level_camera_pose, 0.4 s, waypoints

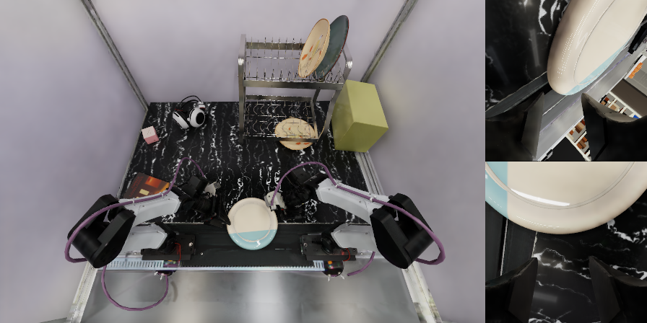R 155 825 244, -52 83 -18, -25 5 97, 59. L -85 818 200, 69 71 -11, 72 -68 9, 44. Camera 853, -1 86 51, 100 1 0
R539706311448583482475505597059 L479704300569571489572432509044

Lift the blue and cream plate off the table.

R534708310440578480472503596060
